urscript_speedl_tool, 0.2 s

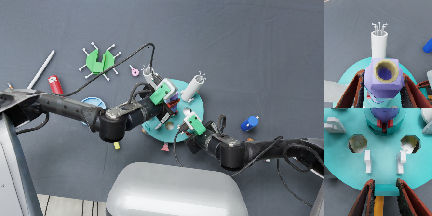R 98 941 177, -37 82 44, 78 1 63, 22. L 29 817 258, 64 58 51, 62 0 -78, 34. Camera 1027, 0 96 26, 100 0 0

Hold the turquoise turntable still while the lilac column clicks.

speedl(in_tool([0.000, 0.000, 0.000, 0.00, 0.00, 0.00]), a=5) # right
rq_move(255) # right
speedl(in_tool([-0.022, -0.001, 0.005, 0.02, -0.04, -0.04]), a=5) # left
rq_move(193) # left
